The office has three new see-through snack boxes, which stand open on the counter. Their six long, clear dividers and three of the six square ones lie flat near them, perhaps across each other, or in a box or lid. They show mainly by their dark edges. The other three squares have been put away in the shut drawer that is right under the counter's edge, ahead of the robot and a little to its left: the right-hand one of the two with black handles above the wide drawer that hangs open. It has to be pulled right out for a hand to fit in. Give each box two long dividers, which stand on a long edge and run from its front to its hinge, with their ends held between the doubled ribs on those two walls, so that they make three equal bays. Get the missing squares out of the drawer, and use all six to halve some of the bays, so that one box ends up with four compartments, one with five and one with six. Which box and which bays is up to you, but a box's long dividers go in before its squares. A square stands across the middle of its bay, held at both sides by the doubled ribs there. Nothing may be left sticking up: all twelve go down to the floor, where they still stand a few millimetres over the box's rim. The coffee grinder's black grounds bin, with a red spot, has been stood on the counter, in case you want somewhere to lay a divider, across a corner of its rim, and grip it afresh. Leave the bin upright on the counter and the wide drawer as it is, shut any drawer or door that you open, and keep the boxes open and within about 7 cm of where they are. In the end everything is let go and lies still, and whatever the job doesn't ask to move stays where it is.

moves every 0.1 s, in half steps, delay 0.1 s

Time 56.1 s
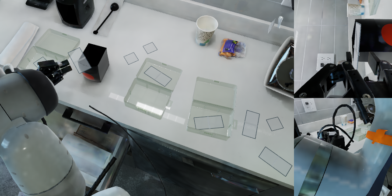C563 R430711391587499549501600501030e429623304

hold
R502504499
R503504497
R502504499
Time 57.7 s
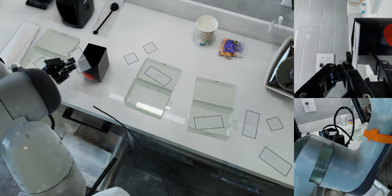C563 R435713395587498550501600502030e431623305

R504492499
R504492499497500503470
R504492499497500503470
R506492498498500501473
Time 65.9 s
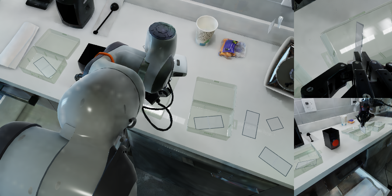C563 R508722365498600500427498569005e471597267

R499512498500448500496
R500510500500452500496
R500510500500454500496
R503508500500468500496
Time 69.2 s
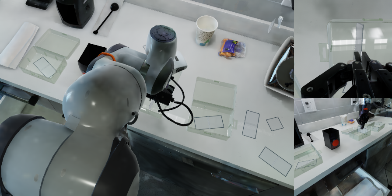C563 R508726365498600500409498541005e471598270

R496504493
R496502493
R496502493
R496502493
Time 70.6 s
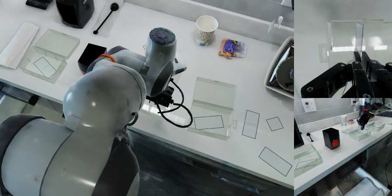C563 R508727364498600500409498541005e471598270

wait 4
R500504500
R501508502
R501516502
R501522502
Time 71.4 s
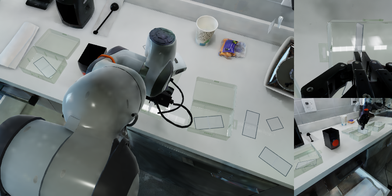C563 R508727364498600500409498541005e471598270

R501526504
R502528506
R504530507
R505528509
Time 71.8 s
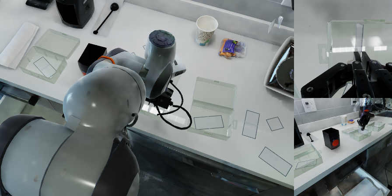C563 R507729363497600500409498541005e471598270

R505526509
R506522510
R505518512
R505516512
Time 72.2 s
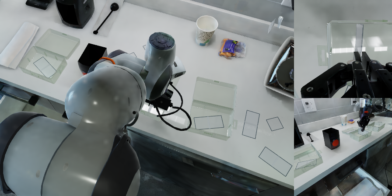C563 R507731363497600500409498541005e472598271

R505514512
R505512512
R505512512
R505512509
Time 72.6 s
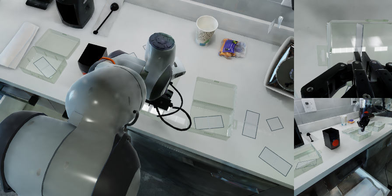C563 R508732364497600500409498541005e472598272

R504508507
R504504507
R502504506
R502504506
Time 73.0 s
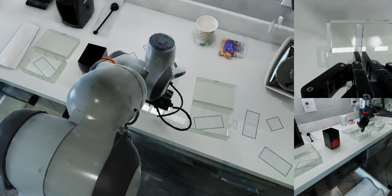C563 R508732364498600500409498541005e472598273

R501504504
R501504502
R500504500
R499504498
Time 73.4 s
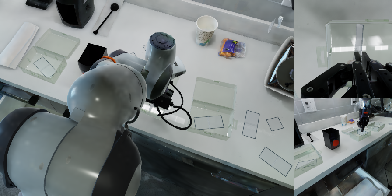C563 R508732365498600500409498541005e472599274

R497504497
R497504497
R497504497
R497504497
R497504497
R497504497
R497504497498502501518
R497504497498502501518
R497504497498500501516
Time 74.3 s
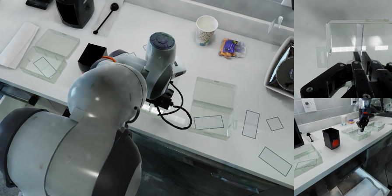C563 R508733365497600500409498542015e472599274

R500496500500500500507
R501486504
R501482504
R501484502
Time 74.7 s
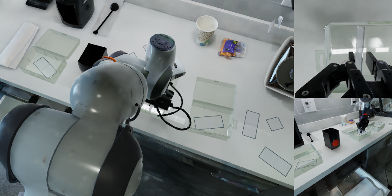C563 R508734365497600499409498542022e472599275

R499488496
R498490494
R496492493
R498494491
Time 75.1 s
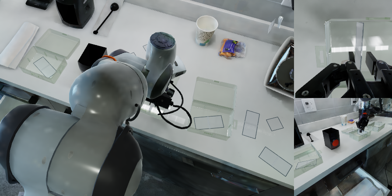C563 R508733366498600500409498542022e472599275

R498474489
R498452489
R530440476499492498500
R563436469499484498500
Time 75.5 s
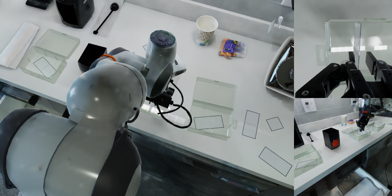C563 R508728365497600500409497541022e472598272

R609456452499472496500
R643478441499464496500
R659498435496460495500
R662508436495458494500
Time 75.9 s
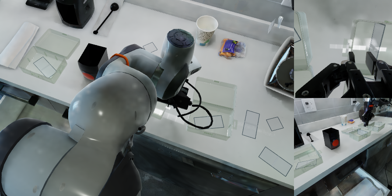C563 R524722358497600502404497527022e473597267

R661512441495456494500
R659516445495456494500
R646518454493460495500
R631518462493464495500
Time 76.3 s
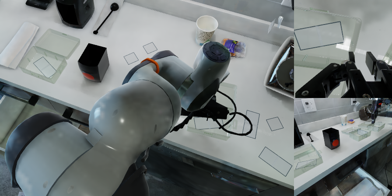C563 R546722347500600502400499506022e477598268

R602516477495474497500
R577516488494480500500
R548514498494488500500
R532512504496492501500
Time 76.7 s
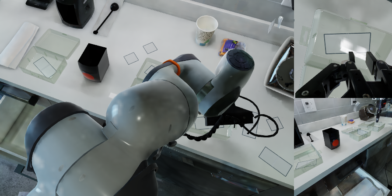C563 R557723343501600501400501495022e480599271

R521512506
R518510505
R517510504
R518510503
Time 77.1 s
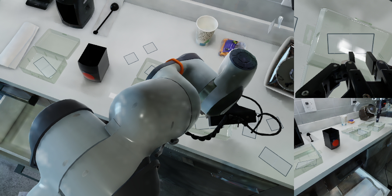C563 R558723343500600501400500493022e481600272

R515510502
R513508502
R507504502
hold
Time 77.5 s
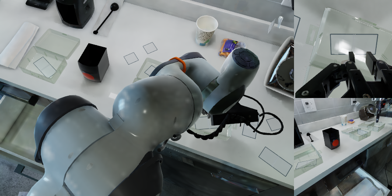C563 R560725344500600500400500493022e482600274

hold
R499496498
R497496497
R497498497
R496498498
R496498498
R496498498
R496498498
R496498498
R496518498
R495538497
R495552497
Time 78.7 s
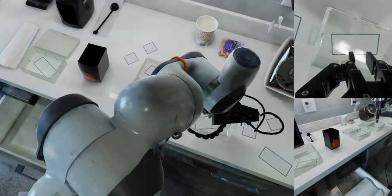C563 R559725344499600499400499493022e483601275

R500564500
R505568503
R508570506
R509564508500500494500
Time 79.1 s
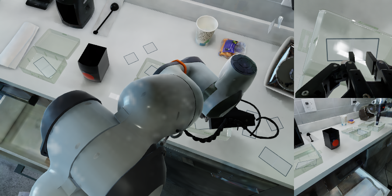C563 R558733343498600499400498493022e484602278

R509560508500500494500
R509548508502500493500
R509540508
R509528508
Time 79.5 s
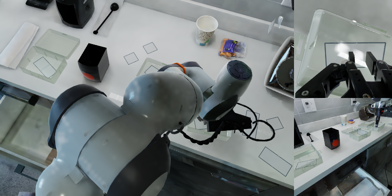C563 R558739343499600499400499493022e485604281

R508520506
R508514506
R507514508
R507514508
R507514508
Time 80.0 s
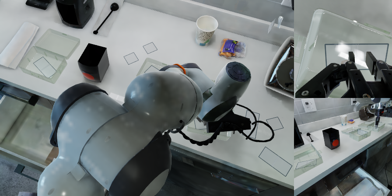C563 R559740343500600499400500493022e486604282

R504512505
R503510503
R501504502
R500504500
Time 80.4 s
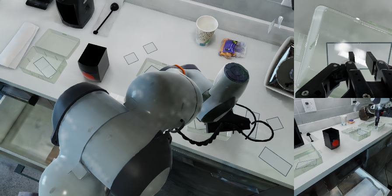C563 R559741344501600500400501493022e486605283

R499504498
R499504498
R499504498
R499504498
R499504498
R499504498
R499504498
R499504498
R499506498
R499506498
R499506498498500501478
R499506498498500501478
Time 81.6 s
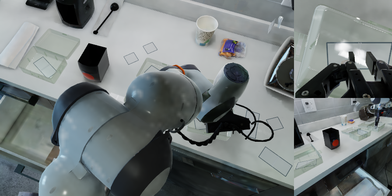C563 R560741344501600500400501493019e486605283

R500508497498500501482
R500508497498500501490
R499508496498500501495
R499508496498500501495
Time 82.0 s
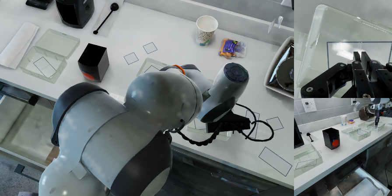C563 R560741344501600500400502493005e486604282

R499508496498500501495
R499508496
R499508496
R499508496
R499508496
R499508496
R499508496
R499508496
R499508496
R499508496
R499508496
R499508496
R499508496
R499508496
R499508496
R499508496
R499508496
R499508496
R499484496
R499462496
R499438496
R499414496
R499392496
R499378496
R490368495498500501495
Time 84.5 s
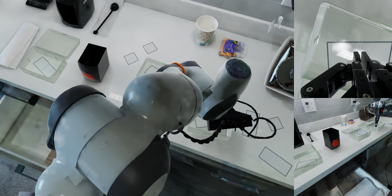C563 R560733345501600501400501491005e484603279

R480362496498496501495
R431384515497474500495
R383408536497452500495
R342430553497434500495
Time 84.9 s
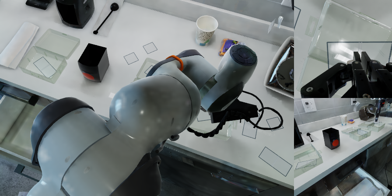C563 R554720348501600502402501481005e480599272

R322446555497424500495
R321452548496420498495
R327450542496420498495
R331448541496420498495
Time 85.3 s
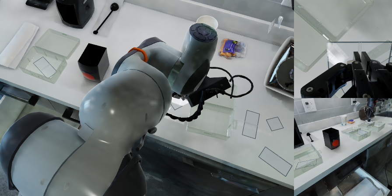C563 R527716361500600501417501445005e473597268

R336448540499418498495
R338448543497418497495
R341450543497418497495
R341450546497420497495
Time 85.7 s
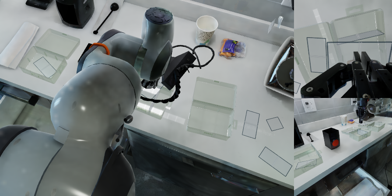C563 R500713370500600502447501415005e469597266

R344448549497420497495
R346446555497420497495
R347446559497420497495
R348450567496420498495
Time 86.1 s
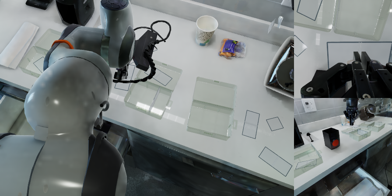C563 R474709378500600503486503401005e465597268

R348454572496420498495
R350458575496422498495
R353460575495422497495
R378472564495434497495
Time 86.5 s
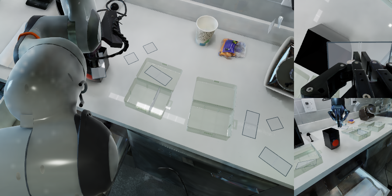C563 R449706388499600503527503404005e462598274

R403482556495446497495
R448500538495468497495
R483514523496482495495
R503512513496492495495
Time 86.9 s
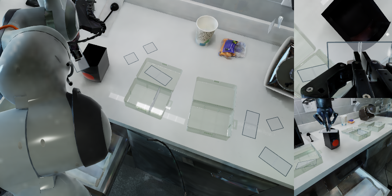C563 R436709393498600501548502412005e459601282

R509504511499496496495
R511494512
R511492512
R511494512
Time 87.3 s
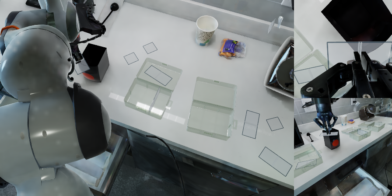C563 R436711393498600500549501413005e459602285

R512496511
R512496511
R511496509
R511496509
R511496509
R511496509
R511496509
R509496508
R507496505
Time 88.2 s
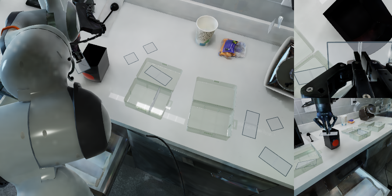C563 R437711394499600501549501413005e459602285

R503496503
hold
R499496498
R497496497
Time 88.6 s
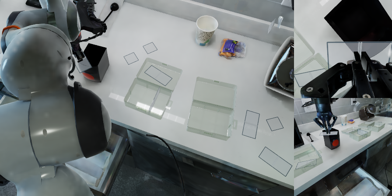C563 R437711395499600501549501413005e459602285

R497496497
R497496497
R497496497
R497496497
R497496497
R500496497
R500496497
R500496497
R500496497499502498517
R500496497499502498517
R502498499500500500515
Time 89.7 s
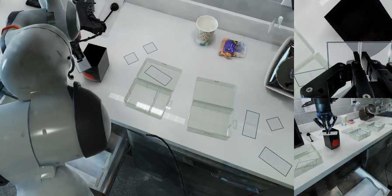C563 R437711395500600501549501413016e459602285

R500498500500500500507
hold
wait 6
R502484499500510500500
R502466499500520500500
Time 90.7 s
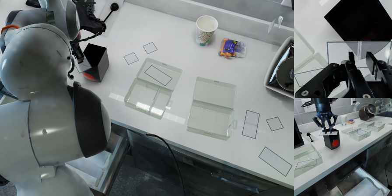C563 R437711395500600500548501412023e459602285

R500464500500558500500
R500468497500594500500
R502476496500620500500
R500484494500632500500
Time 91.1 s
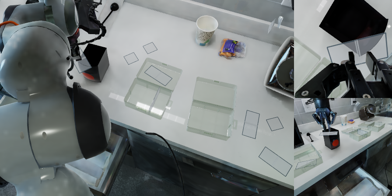C563 R437706395500600500511500401023e459602285

R500486494500636500500
R498486494501638502500
R496486493504638499508
R495484491507638496508
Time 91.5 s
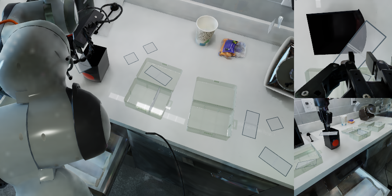C563 R437705396501600500444501417025e458602284

R487490488524602476505
R481496482538564456500
R468504475548530437500
R457510469551512431500
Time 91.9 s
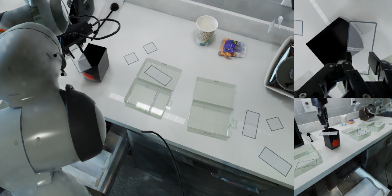C563 R436704396524596509417526450030e456601282

R454514466553502430500
R461514468550498430500
R476518470549498428500
R482522479547498427500
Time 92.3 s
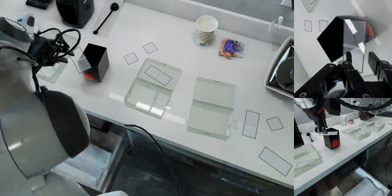C563 R430704393560573533436568464030e449602281

R488534489546498425500
R492542497545500424500
R494548502543500425500
R494550508542500426500
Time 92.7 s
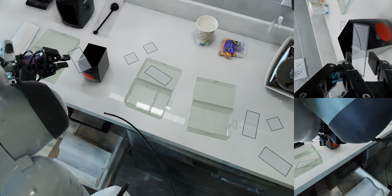C563 R430705390582533547470594485030e439608288

R491544511532500440500
R492540512524500452500
R495528512515500471500
R496516511507500486500
